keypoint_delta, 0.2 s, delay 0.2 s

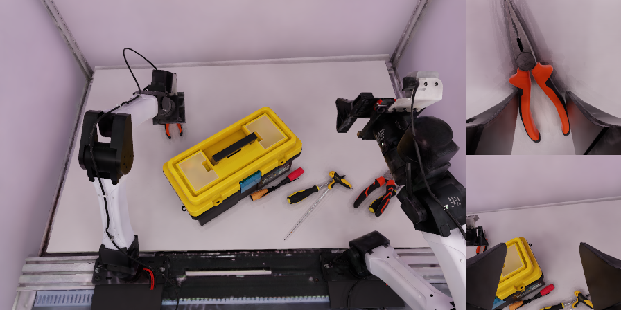R 237 549 438, -13 4 99, 97 21 12, 89. L -245 934 690, -1 84 54, 100 0 2, 54. Camera 956, -4 86 51, 100 4 0

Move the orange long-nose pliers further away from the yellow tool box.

R500500500 L436472506529486487615488518
